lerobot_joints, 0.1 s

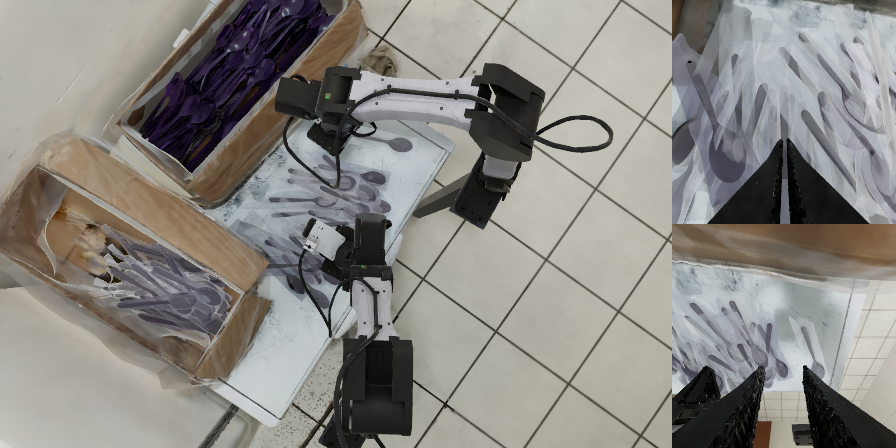R joints 16 104 75 -61 -1 23, 312 -173 128, 0 2 -100, -12 -99 -2, 41. L joints -62 109 43 -6 -31 -57, 232 21 23, 57 0 -82, 0 -100 0, 6. Camera 202 21 1138, 2 -4 -100, -87 -50 0
{"right_j1.pos": 16.4, "right_j2.pos": 103.6, "right_j3.pos": 75.2, "right_j4.pos": -61.2, "right_j5.pos": -1.3, "right_j6.pos": 22.8, "right_grip.pos": 44, "left_j1.pos": -61.6, "left_j2.pos": 108.6, "left_j3.pos": 43.2, "left_j4.pos": -6.3, "left_j5.pos": -31.2, "left_j6.pos": -56.8, "left_grip.pos": 7}

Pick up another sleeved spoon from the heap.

{"right_j1.pos": 16.4, "right_j2.pos": 103.6, "right_j3.pos": 75.2, "right_j4.pos": -61.1, "right_j5.pos": -1.3, "right_j6.pos": 22.8, "right_grip.pos": 44, "left_j1.pos": -61.7, "left_j2.pos": 106.9, "left_j3.pos": 43.9, "left_j4.pos": -9.3, "left_j5.pos": -31.3, "left_j6.pos": -56.9, "left_grip.pos": 0}
